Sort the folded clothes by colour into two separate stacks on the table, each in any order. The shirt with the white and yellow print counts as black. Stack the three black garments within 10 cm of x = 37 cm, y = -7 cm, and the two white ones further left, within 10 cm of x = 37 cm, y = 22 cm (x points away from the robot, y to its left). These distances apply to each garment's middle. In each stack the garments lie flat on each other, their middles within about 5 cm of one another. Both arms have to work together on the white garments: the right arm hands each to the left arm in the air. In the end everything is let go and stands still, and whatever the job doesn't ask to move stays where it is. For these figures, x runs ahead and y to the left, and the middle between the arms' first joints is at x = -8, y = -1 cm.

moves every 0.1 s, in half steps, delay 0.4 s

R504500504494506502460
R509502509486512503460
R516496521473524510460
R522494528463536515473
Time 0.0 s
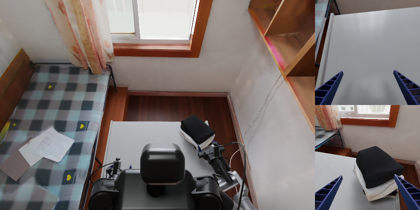C556 R578781369475530592596500526104e607729244 L442812341511559580599500487103e430746224

R523488534459538517485
R523490536455536519495
R527494536456528525500
R533500536454526531500
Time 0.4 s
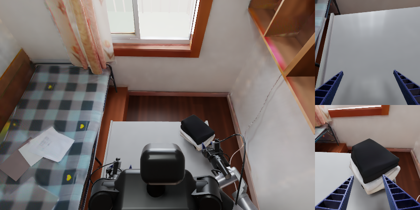C556 R583783371489548587599510507049e609731251 L442812341511559580599500487103e430746224

R542514529459520543500
R542520525470512552500
R549534514482506561500
R545540509495500567500
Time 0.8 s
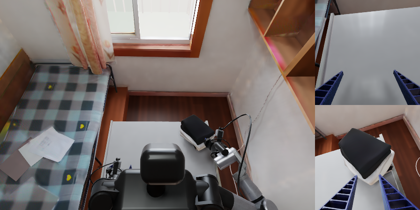C556 R587784376495572569595525481044e615733267 L442812341511559580599500487103e430746224

R540542503500500560500
R532538502502500552500
R520524503503500536500
R514516503500502524500
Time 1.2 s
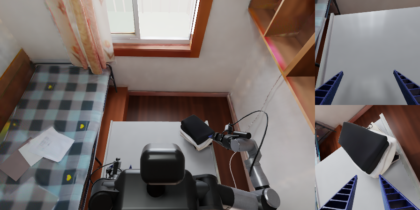C556 R593789379466576555578556471044e618730279 L442812341511559580599500487103e430746224

R506504504501500510500
R502502504
hold
hold
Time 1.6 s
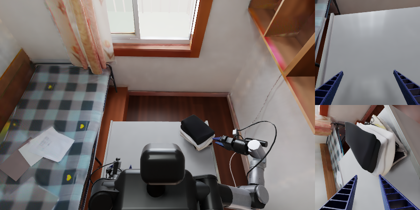C556 R598795379443561555557578473044e613740285 L442812341511559580599500487103e430746224

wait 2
R489512511
R479522520
R470534528500502502500
R466540535
R468534528
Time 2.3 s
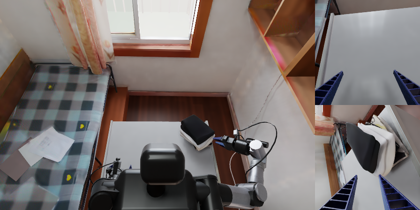C556 R598796380441559555555579473044e612741288 L442812341511559580599500487103e430746224

R476522524
R483516517
R485518513
R490510507500502500460
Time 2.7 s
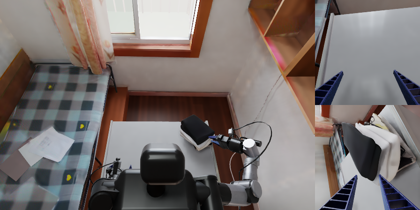C556 R593803385441559556554580473044e609745292 L442812341511559580599500487103e430746224

R496504502500502500460
R500502498500500500470
R500500500500500500487
R500500500498500500490
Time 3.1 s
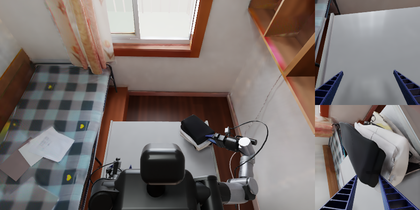C556 R589806389442558556554580473030e607747295 L442812341511559580599500487103e430746224

R500500500498500500490
R500500500500500500490
R500486500
R498474500
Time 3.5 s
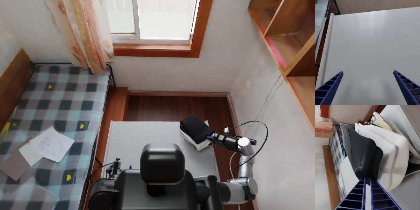C556 R589806389442559556554580473010e607747295 L442812341511559580599500487103e430746224

R498452504
R498438506
R498446506
R498464502
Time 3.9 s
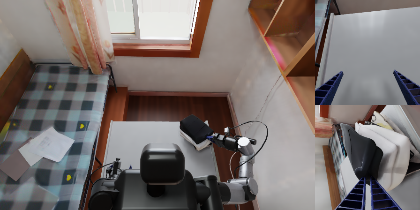C556 R589804389442559556554580472010e608746294 L442812341511559580599500487103e430746224

R498484500
R500492502
hold
hold
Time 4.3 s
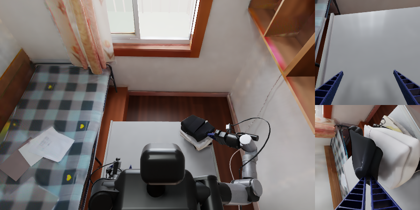C556 R588795390442559556554580472010e610743293 L442812341511559580599500487103e430746224

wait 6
R494484504500502502490
R489466511500504504490
R476430522503510508490
R466402531503514512490
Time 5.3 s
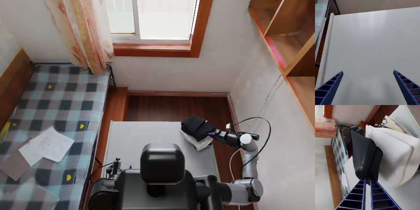C556 R588794390442559556554580472010e611742292 L442812341511559580599500487103e430746224

R447390536505516514490
R434394535503518514490
R404430525501518508490
R383460519500518504490
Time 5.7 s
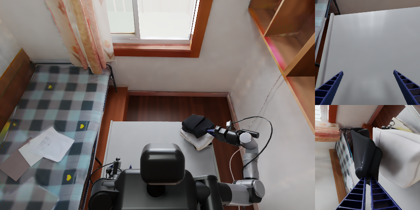C556 R584781394443555561546583468010e612740291 L442812341511559580599500487103e430746224

R364502500496514502491
R363524496496514500491
R359534492496512498491
R357532492496510498491
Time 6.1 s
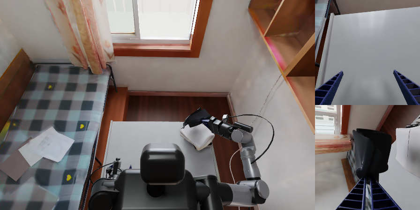C556 R567765401449551570534586461010e614738291 L442812341511559580599500487103e430746224

R359530494498510500490
R359528496500512502490
R363534492500512502490
R365540486500512502491
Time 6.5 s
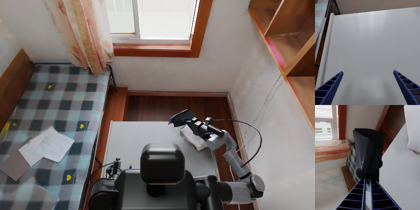C556 R545772401459555573530584454010e610742295 L442812341511559580599500487103e430746224

R397564461498510502490
R425586439494506500490
R474604422492504499490
R500604416492498501490
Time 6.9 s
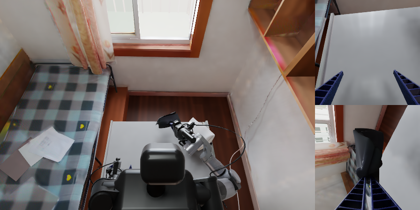C556 R519779401467555577525583451010e591760302 L442812341511559580599500487103e430746224

R516604419490498499490
R516600425490498497491
R517596433490498495491
R517594437487498493490
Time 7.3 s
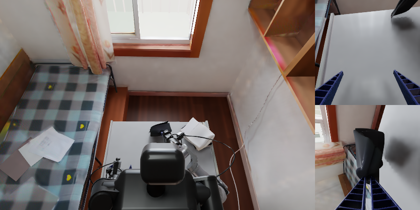C556 R507796389470557576522582447010e578769292 L442812341511559580599500487103e430746224

R514578451490500495490
R509562463492500497491
R504544476
R503532484
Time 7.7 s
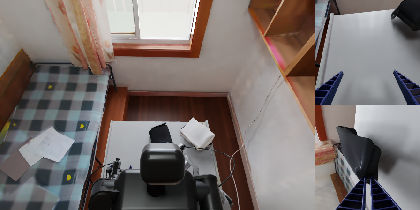C556 R510815375470563572524578442010e580769278 L442812341511559580599500487103e430746224

R499518490500500500522
R500510494498500498523
R498502496500500498518
R496500498
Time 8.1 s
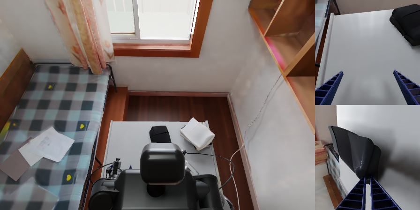C556 R512826369471567569526575439010e580769273 L442812341511559580599500487103e430746224

R496500496
R498500496
hold
hold
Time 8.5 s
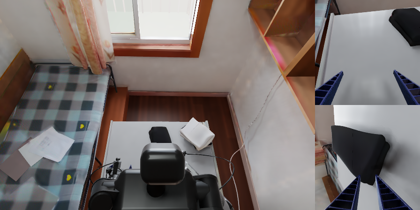C556 R513828368472567569526574438031e579769272 L442812341511559580599500487103e430746224

hold
hold
hold
hold
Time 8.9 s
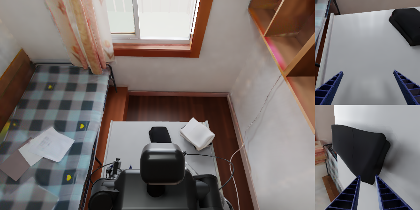C556 R512828368472567569526574439031e579769271 L442812341511559580599500487103e430746224

hold
R503488490
R509476479
R536458475490496497500
R561444477479492493500
R589434505477486492500
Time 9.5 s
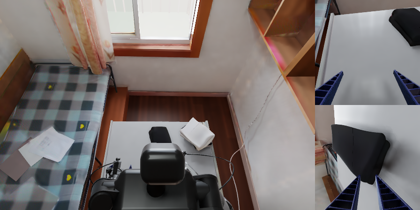C556 R512827367472567569526574438031e580769271 L442812341511559580599500487103e430746224

R606440522477484492500
R621442535483484493500
R619444531488484497500
R623448533494488500500
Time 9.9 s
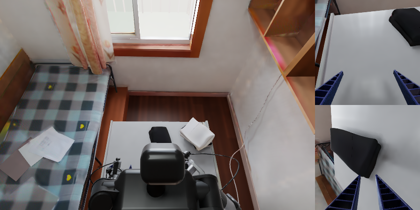C556 R521820361470576559531566431031e591763274 L442812341511559580599500487103e430746224

R625450533500488502500
R628464529506490504508
R630472528510490505508
R634486524514492505505
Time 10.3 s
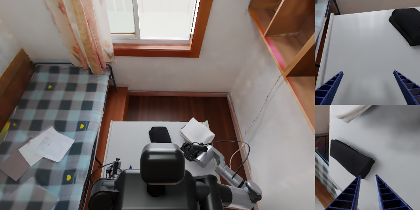C556 R546808366464583543542556429031e612741284 L442812341511559580599500487103e430746224

R638494528520494505500
R634504524522494504500
R632506526526492502500
R614506526524494500500
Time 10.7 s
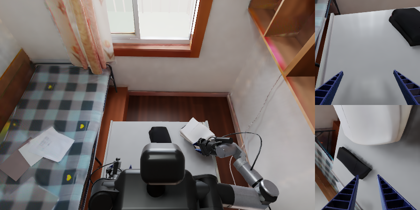C556 R567802370457579544547561437038e619727282 L442812341511559580599500487103e430746224

R598502525522496500500
R565500517514498501500
R543498513508502501500
R519496509
